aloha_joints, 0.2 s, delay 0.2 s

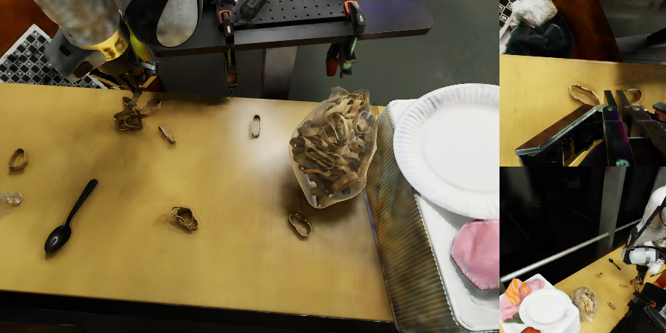R joints -2 54 -30 -117 39 149 -56, 371 -323 61, -24 0 -97, 7 100 -1, 7. Camera 853 -121 596, -46 4 -89, 8 100 1
[-0.037, 0.949, -0.527, -2.048, 0.673, 2.593, -0.978, 0.08]

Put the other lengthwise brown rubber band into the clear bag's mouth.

[0.239, 0.660, -0.712, -2.252, 0.585, 2.471, -0.786, 0.00]
